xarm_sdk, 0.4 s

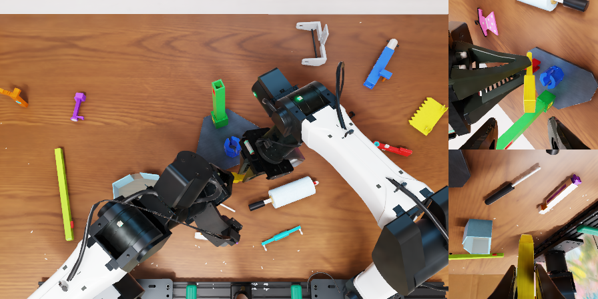R 235 -4 171, -28 47 -84, -90 -43 6, 12. L 205 44 226, 47 -50 -73, -35 66 -67, 35. Camera 29 36 909, 33 0 -94, 0 -100 0
right.set_servo_cartesian([235.1, -4.4, 171.1, 175.8, 33.0, -67.0])
right.set_gripper_position(109)
left.set_servo_cartesian([205.1, 43.7, 225.8, -137.5, 7.7, -145.3])
left.set_gripper_position(322)

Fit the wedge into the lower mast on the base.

right.set_servo_cartesian([235.2, -4.3, 171.2, 175.8, 32.9, -66.9])
right.set_gripper_position(0)
left.set_servo_cartesian([213.7, 33.7, 206.1, -139.7, 7.6, -145.3])
left.set_gripper_position(317)
